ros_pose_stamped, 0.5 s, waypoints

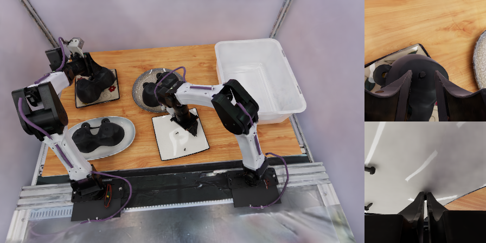R 216 -90 22, -9 -17 -98, 67 -74 7, 6. L 543 330 124, 79 -45 -41, -39 -89 23, 29. Camera -166 -18 847, 47 -3 -88, -8 -100 -1
right_pose: {position: {x: 0.2162, y: -0.0903, z: 0.0215}, orientation: {x: 0.930, y: 0.356, z: -0.071, w: 0.062}}
right_gripper: {position: 0.0060}
left_pose: {position: {x: 0.5434, y: 0.3298, z: 0.1244}, orientation: {x: 0.833, y: -0.108, z: 0.503, w: 0.205}}
left_gripper: {position: 0.0286}

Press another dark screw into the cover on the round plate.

right_pose: {position: {x: 0.2245, y: -0.0816, z: 0.0616}, orientation: {x: 0.930, y: 0.361, z: -0.040, w: 0.052}}
right_gripper: {position: 0.0000}
left_pose: {position: {x: 0.5091, y: 0.3199, z: 0.1823}, orientation: {x: 0.840, y: -0.141, z: 0.494, w: 0.176}}
left_gripper: {position: 0.0295}
